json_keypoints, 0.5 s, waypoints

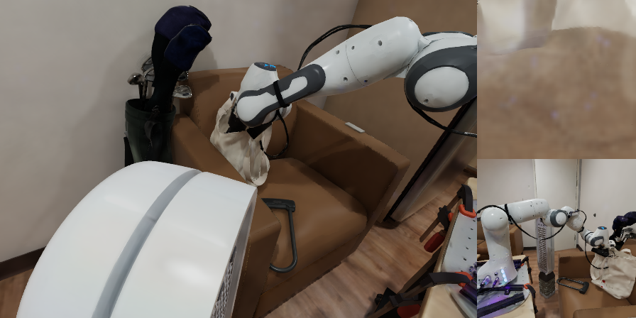R 822 114 -34, 29 10 -95, -31 95 1, 51. Camera 268 662 483, 53 -61 -59, -70 -71 9
{"arm": {"points": [786.8, 101.6, 80.0, 832.9, 80.2, -34.3, 811.1, 147.8, -33.7]}}

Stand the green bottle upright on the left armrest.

{"arm": {"points": [794.8, 104.3, 65.4, 840.5, 83.5, -49.3, 818.8, 151.9, -47.9]}}
